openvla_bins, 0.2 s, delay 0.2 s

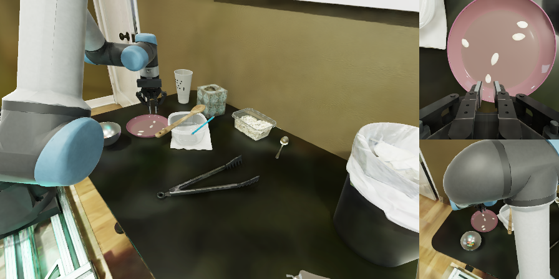R -255 -137 917, -7 82 57, -98 6 -21, 17. Camera 501, 7 -82 -57

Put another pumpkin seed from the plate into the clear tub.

127 138 135 128 128 128 51
